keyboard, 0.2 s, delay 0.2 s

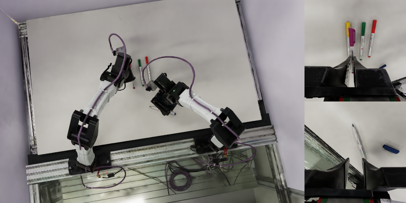R 65 1327 193, -33 93 -12, 55 30 78, 35. L -102 1327 360, 18 86 47, 94 -29 18, 9. Camera 1390, 0 99 17, 100 0 0

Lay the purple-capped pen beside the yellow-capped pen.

R> d1 f1 i1 q1 L> a3 f12 s1 k1 j1 x9
